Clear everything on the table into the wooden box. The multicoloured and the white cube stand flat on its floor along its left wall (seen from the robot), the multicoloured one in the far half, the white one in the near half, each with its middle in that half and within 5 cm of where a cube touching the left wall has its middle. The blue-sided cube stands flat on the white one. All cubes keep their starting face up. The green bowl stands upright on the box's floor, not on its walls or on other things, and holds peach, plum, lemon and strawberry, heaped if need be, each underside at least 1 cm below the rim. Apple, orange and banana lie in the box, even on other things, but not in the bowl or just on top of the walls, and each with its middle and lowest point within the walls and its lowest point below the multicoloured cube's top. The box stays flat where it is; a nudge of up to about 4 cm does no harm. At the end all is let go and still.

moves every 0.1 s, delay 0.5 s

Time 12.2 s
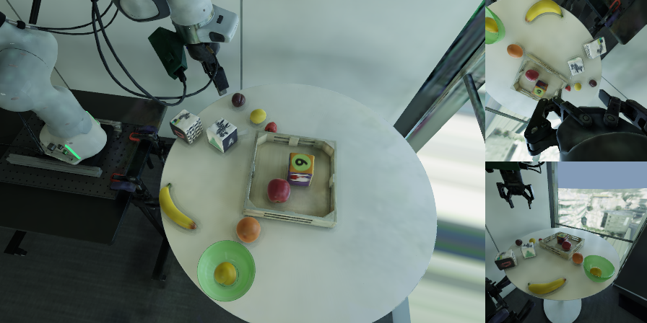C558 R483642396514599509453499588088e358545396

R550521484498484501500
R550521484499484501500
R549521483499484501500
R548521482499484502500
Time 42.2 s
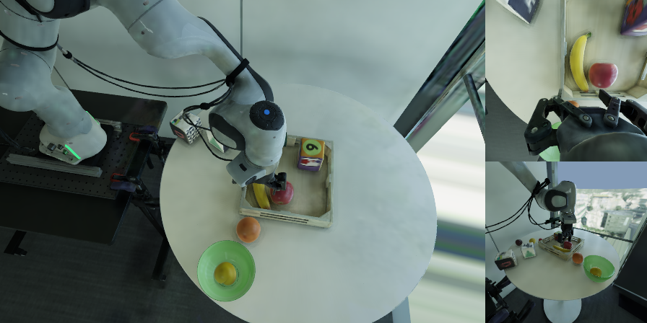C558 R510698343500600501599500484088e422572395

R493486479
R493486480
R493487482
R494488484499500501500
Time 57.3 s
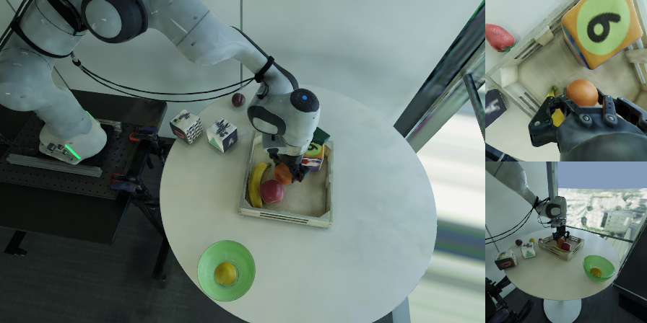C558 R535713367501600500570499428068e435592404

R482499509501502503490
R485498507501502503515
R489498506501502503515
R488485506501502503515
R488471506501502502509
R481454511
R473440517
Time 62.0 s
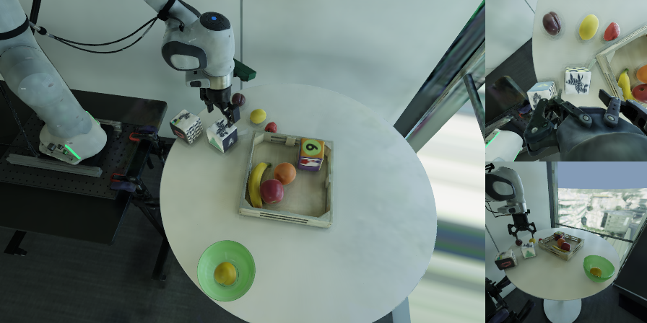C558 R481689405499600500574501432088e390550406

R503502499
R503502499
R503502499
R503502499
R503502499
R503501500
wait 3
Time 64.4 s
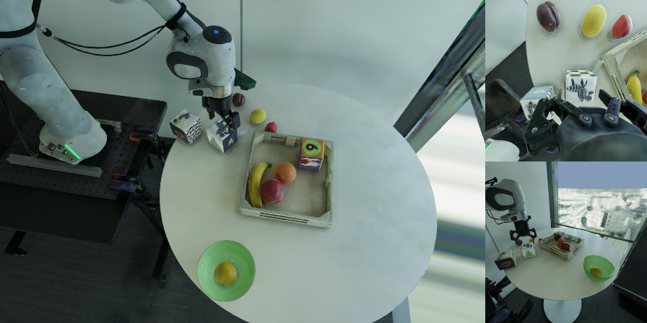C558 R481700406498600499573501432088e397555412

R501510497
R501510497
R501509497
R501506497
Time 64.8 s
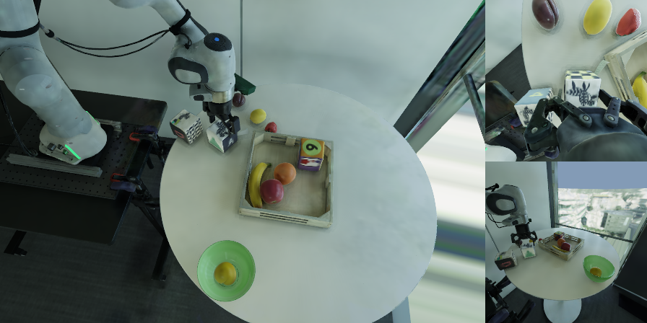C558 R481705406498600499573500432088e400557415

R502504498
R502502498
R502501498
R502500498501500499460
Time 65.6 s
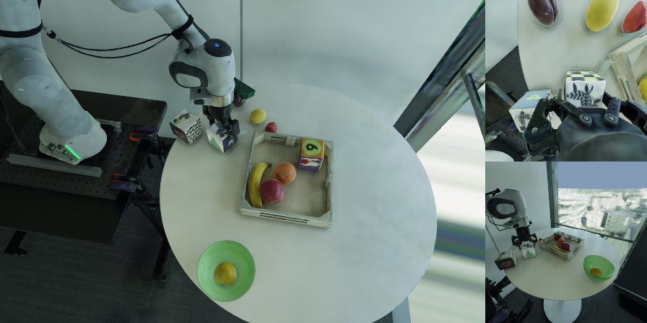C558 R481708406498600499573500432088e403558416

R499501499500500500460
R499500500500500500460
hold
hold
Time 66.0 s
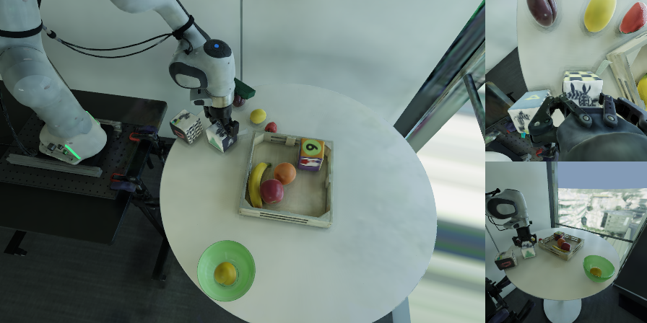C558 R481708406499600500573500432069e403558416

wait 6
R500486500
R500473500
R507454498500496500490
R513437497500494501490
R520437494501490502490
R526443492502487502490
R530457488501485502490
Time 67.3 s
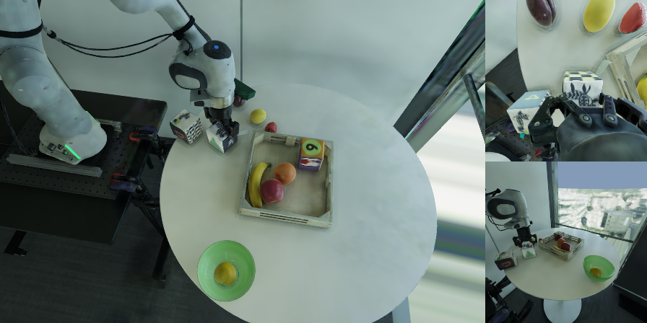C558 R482708405500600500573500432069e402558415

R533470484500484503490
R536478482499484503490
R539484481498485504490
R542488483498485504490
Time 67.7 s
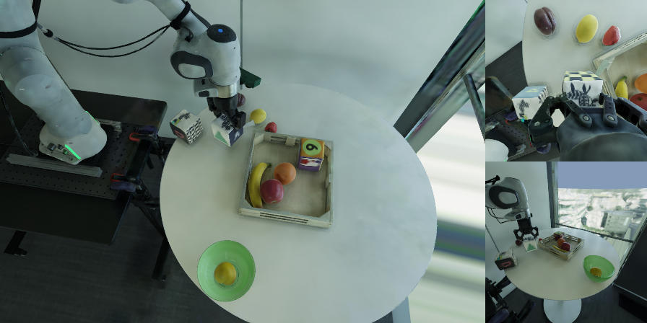C558 R488695404502600500579498438069e398555411

R544490485498485504490
R545490486499486504490
R546490487499486504490
R546490486500485504490
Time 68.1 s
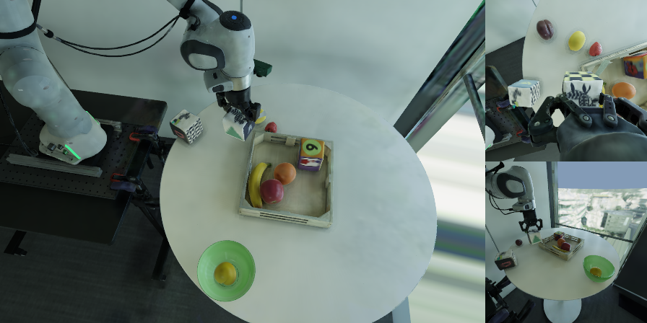C558 R498685401503600501587498451069e398554409

R547491486500485504490
R541504488500487503490
R535516490500489503490
R522530494500493504490
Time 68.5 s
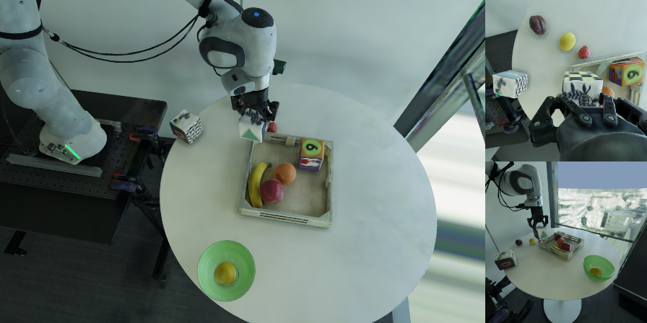C558 R510681396503600500594498465069e405558410

R512538497500496504490
R507541499500498504490
R506539500
R507527499
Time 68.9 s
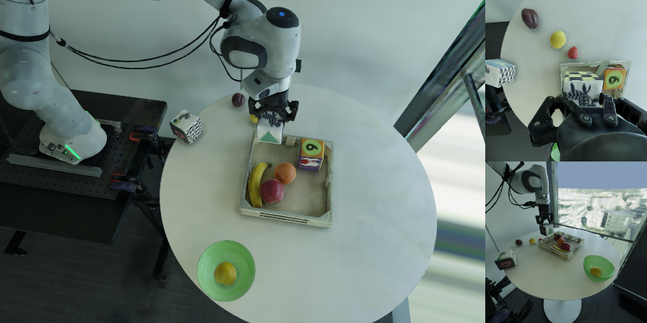C558 R523679392503600500598497479069e413564410

R507523499
R507519499
R506517499
R506515499
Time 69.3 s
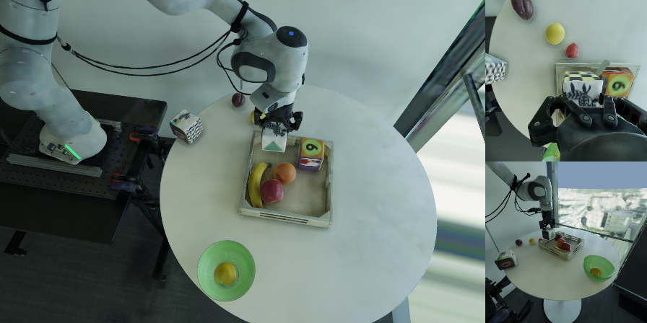C558 R525690391500600500599500483069e420571411

R505514499
R504511499
R503510499
R503509499
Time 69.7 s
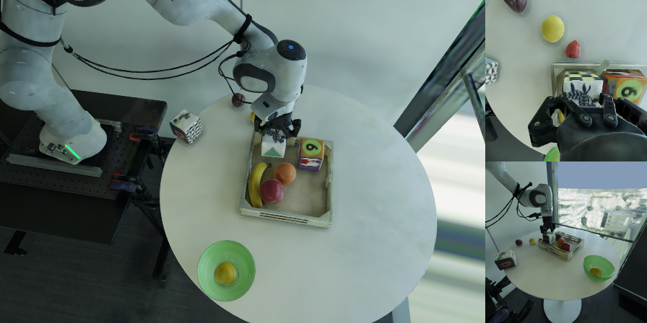C558 R526699391499600500599501483069e423575411

R502509499
R502509499
R502506499
R502503499
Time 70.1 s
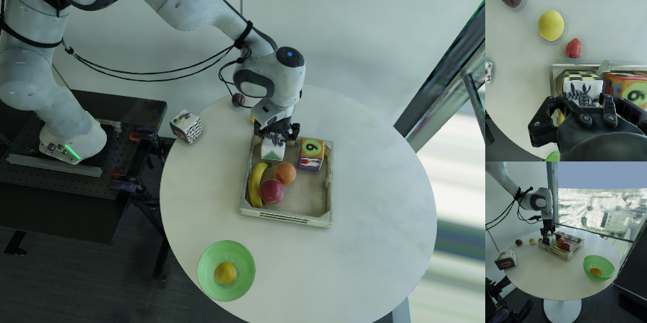C558 R526703391499600500599501483069e425577412

R502501499
R502500499
R502499499
R502499500
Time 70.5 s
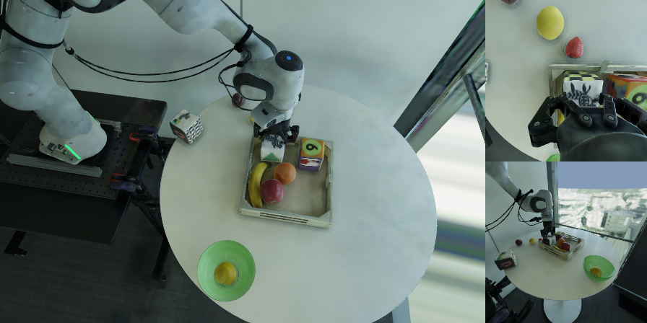C558 R525706391499600500599501483069e426578412

R502499500
hold
hold
hold
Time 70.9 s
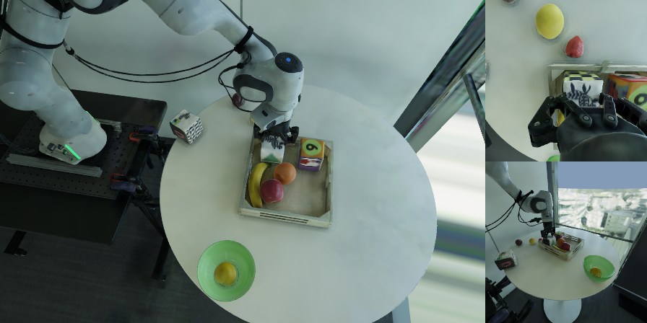C558 R525707391499600500599501483069e426579412

hold
R499501500500500500519
R499500500500500500519
R499500500500500500519
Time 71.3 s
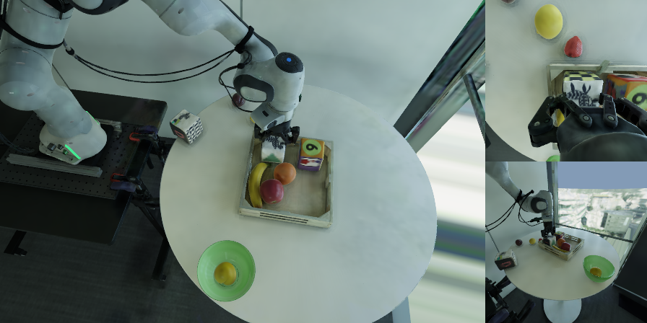C558 R526706391499600500599501483069e426579411

R500499500500500500512
R499486500
R499472500
R496457493500497501500
R491445486499495502500
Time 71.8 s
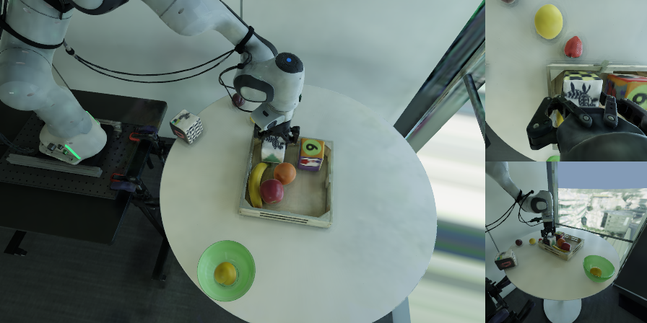C558 R526706391499600500599501483081e426579411

R484447475498488504500
R479454467498483505500
R475469461498481505460
R472481457497480505460
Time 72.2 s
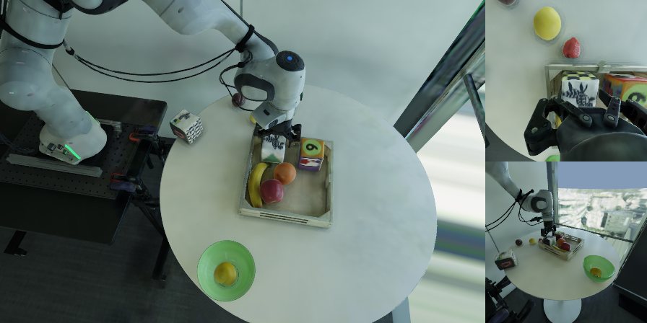C558 R528704391501600500599499484088e426578411

R470490455497481506460
R469494457497482506461
R470495458497482505471
R471494458498482505481
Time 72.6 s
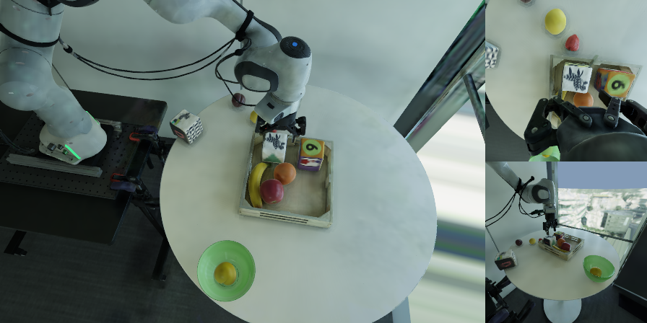C558 R527691384500600500600500495086e422573408

R471493459498482505492
R472492459498482505500
R472492459498482505500
R472492460498482505500
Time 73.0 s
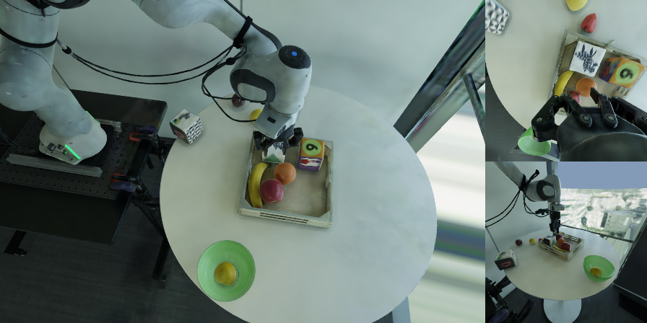C558 R523689370497600498599503514049e421571403

R472492460498482505500
R472492461498482505500
R472492461498482504500
R473493461498482504500
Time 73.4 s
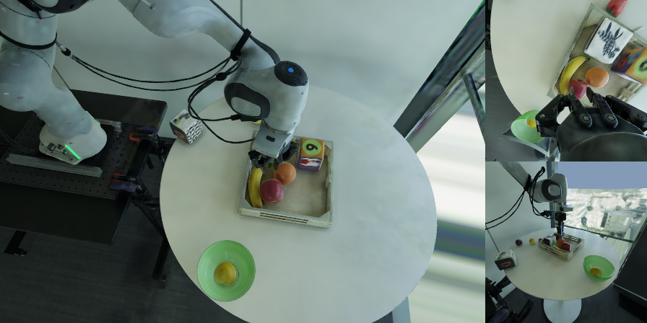C558 R518689357495600495595506532036e420570398

R473493461498482504500
R475493461498482504500
R476493461497482503500
R477493461497482503500
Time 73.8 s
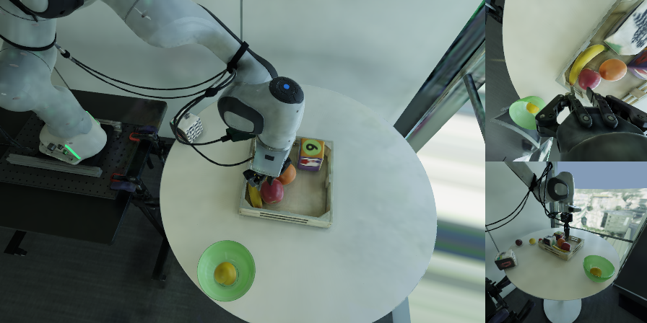C558 R513689343493599493587510548036e420570394

R479493461497482502500
R480494462497482502500
R485494474498487501500
R486495477498488501500
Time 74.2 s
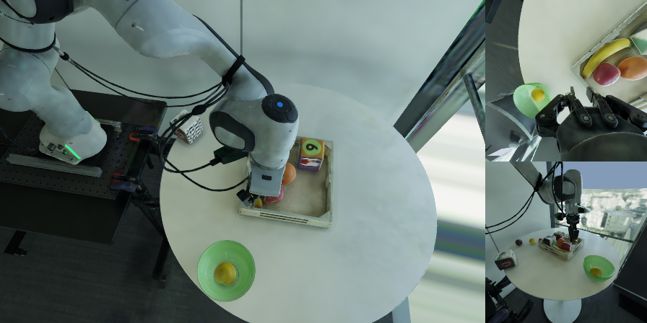C558 R508688330491599490577513562036e419569389

R488495480498489501500
R489495481497489501500
R490495483497491501500
R492495485497492501500
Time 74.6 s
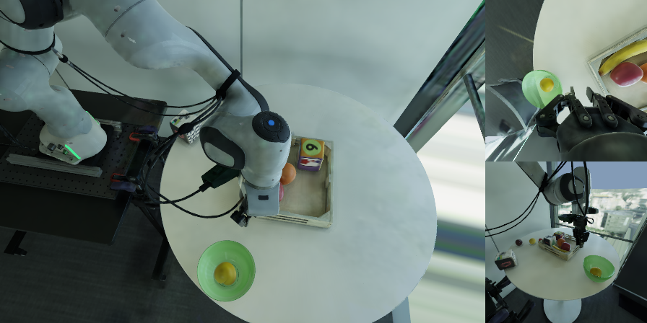C558 R503688317490599488565516574036e418569385

R493495488498493501500
R494495489498494501500
R495495489497494501500
R495495489497495500500
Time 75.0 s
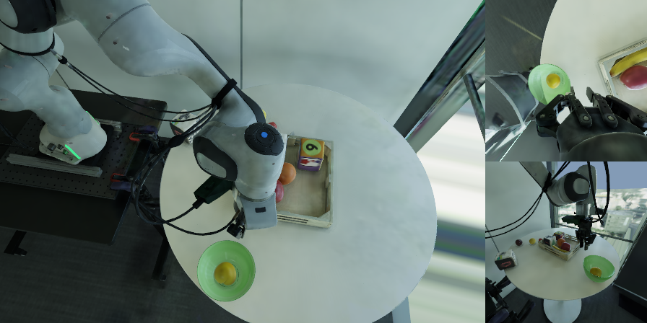C558 R500688311490599487557517580036e418569382

R496495489497495500500
R496496491497496500500
R497496494497497500500
R498496496498498500500
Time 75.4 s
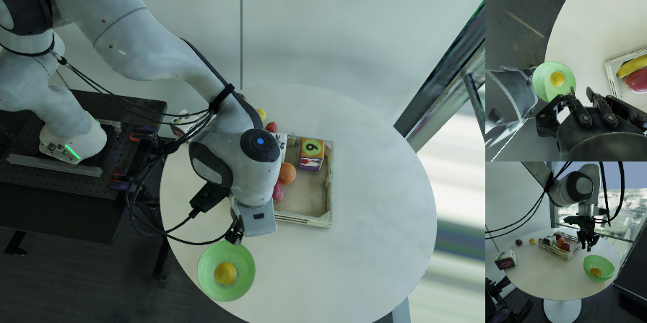C558 R498688307490599486553517583036e417570381

R498496498498498500500
R498496498498498500500
R498496498498498500500
R498496499
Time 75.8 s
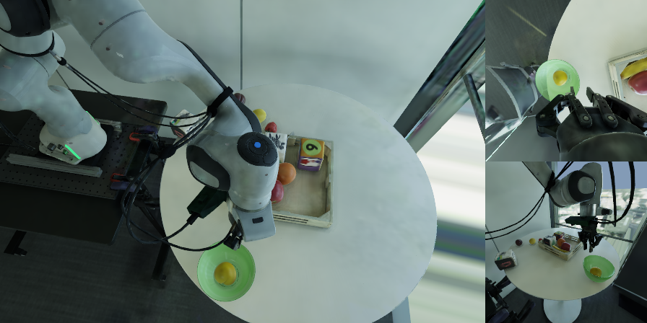C558 R497687305490598485550518585036e417570380

R498496500
R497497501
R497498502
R497500502
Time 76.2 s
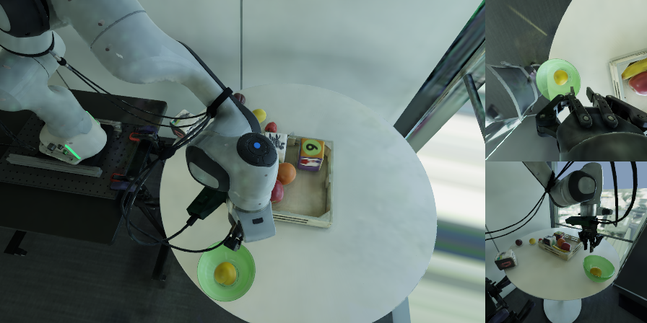C558 R497687304490598485549518585036e417570379

R497501502
R498501501
hold
hold
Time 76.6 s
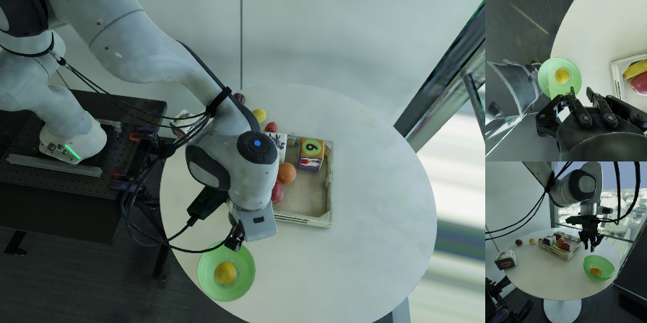C558 R497686304491598483547519586036e416569379

hold
hold
R502509499
R503519498
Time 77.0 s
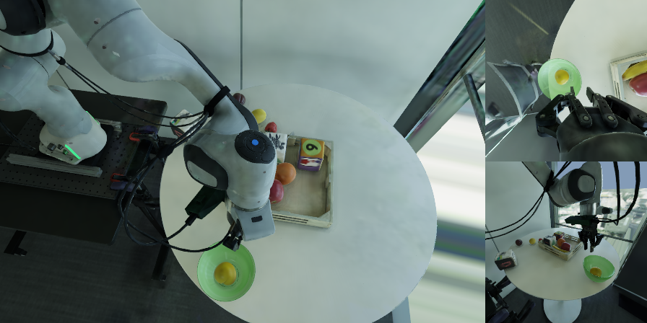C558 R496686304491598483547519586036e416569379

R504529498
R505536496
R505532495
R505531495
R506527496
R506524496
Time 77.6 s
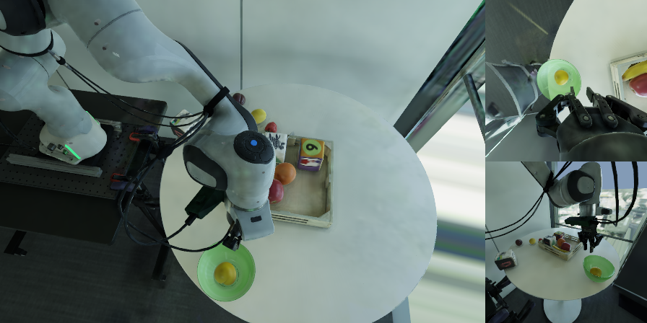C558 R496688305491598484548519586036e416569379

R506521497
R506518497
R506517497
R505516498
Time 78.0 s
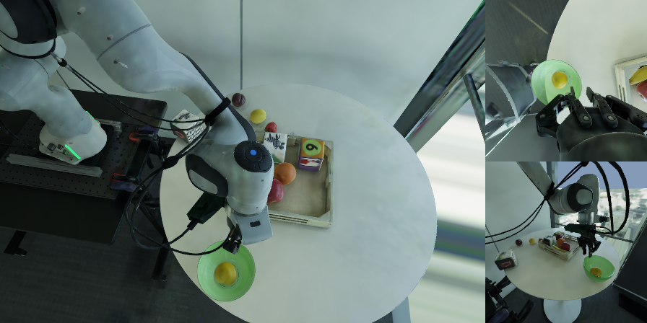C558 R496696304491598483547519586036e419572378

R504516498
R503517499
R503515499
R503513499
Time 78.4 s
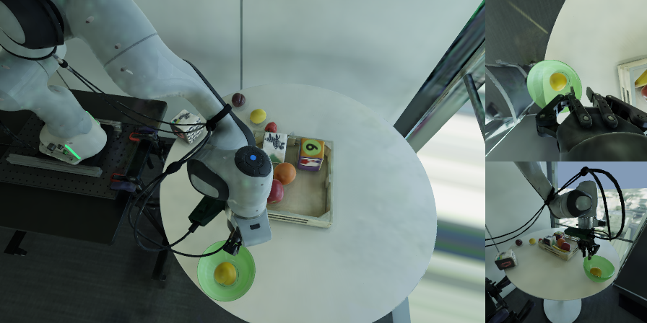C558 R496700304490598483547520586036e420574378

R504510498
R504508498
R504507498
R504505497500500500464
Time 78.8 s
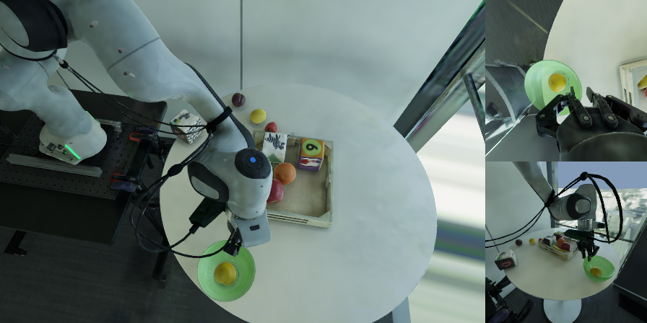C558 R496702304490598482547520586036e421575377

R504502497499500501464
R503500497499500501467
R502499497500500501477
R500498499500500501488
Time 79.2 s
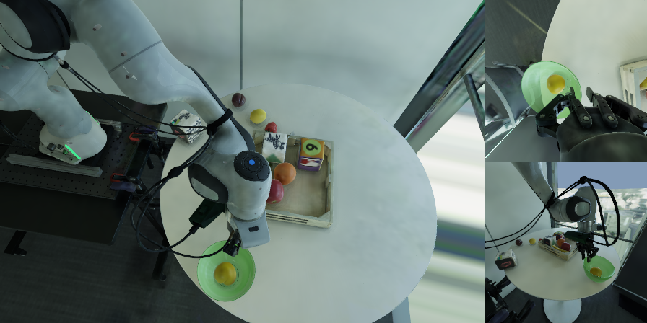C558 R496704305491598483548519586036e422576377

R498499500
R497499501
R497499502
R497499502
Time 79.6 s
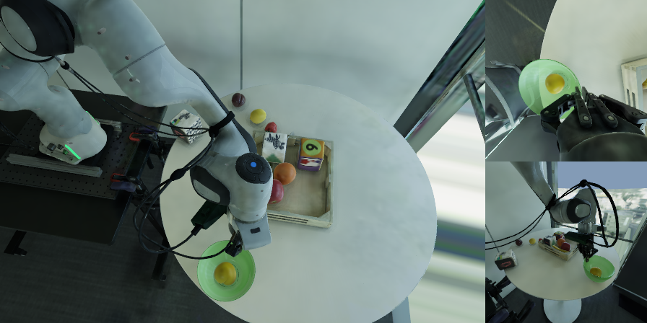C558 R497705304491598483548519585012e423577377

R498499502
R499499501
hold
hold
hold
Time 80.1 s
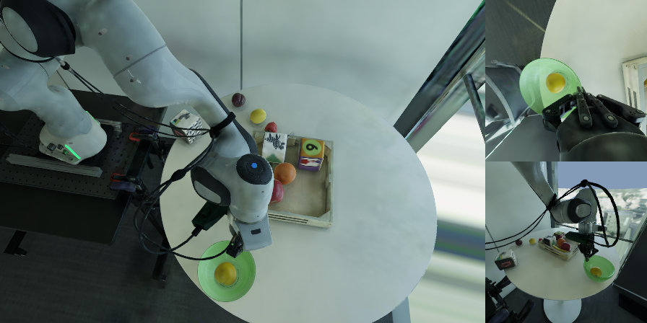C558 R497705304491598483549519585004e423577377

hold
hold
R501486501
R501473502
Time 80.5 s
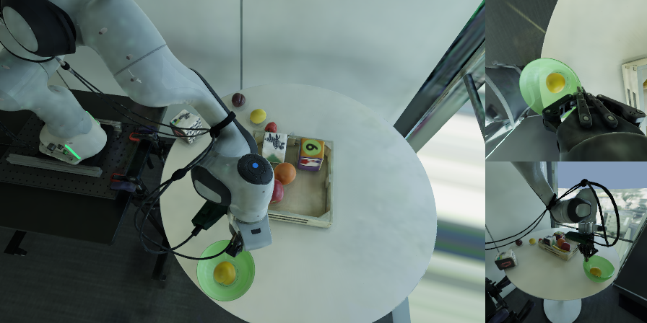C558 R497705304490598483548520585004e423577377

R508459510500497500496
R513448519500494499496
R518453528500491499496
R520461532500490500496
R521475534499490501496
R522485534499491501496
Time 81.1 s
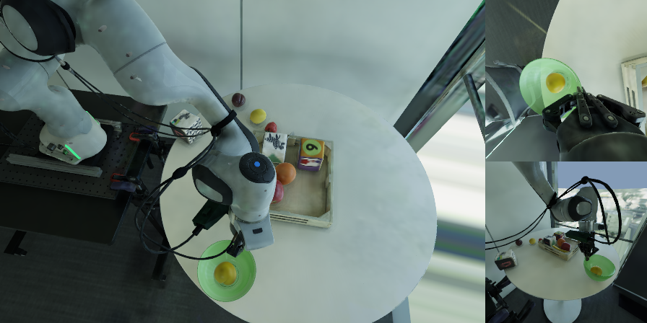C558 R498703304490598483548520586004e423577378

R524490533499491501496
R525492532499491501496
R526492530499491501496
R528493529498491500496
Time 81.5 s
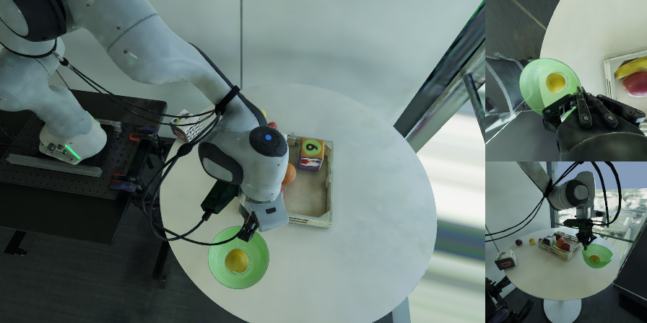C558 R505690311492598483541519589004e420572381

R529494528498491500496
R530496528498491501496
R530496528498491501496
R531496528498491501496
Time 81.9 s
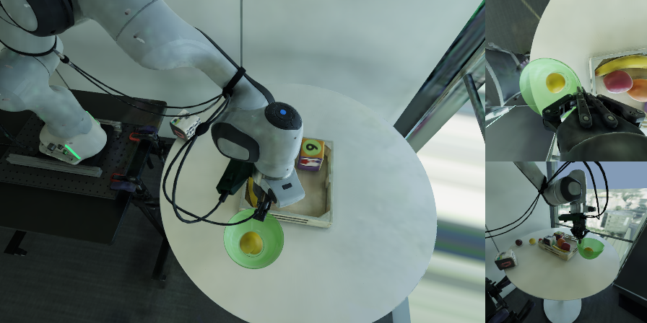C558 R513687323494598483533518593004e421572385

R532496527498491501496
R532496527498492500496
R533496527498492500496
R533496527497491500496
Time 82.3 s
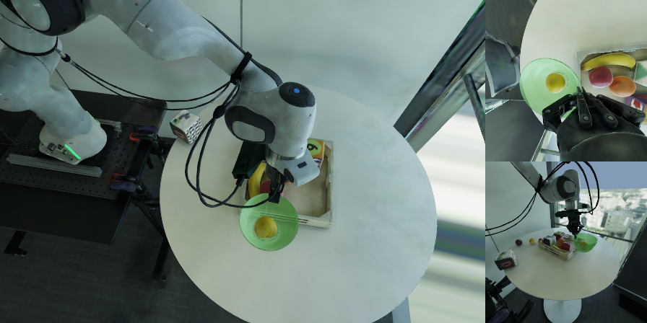C558 R522685333496598483525518595004e422573388

R533496527497491500496
R534497527497491500496
R534499526498491500496
R534502526498491500496
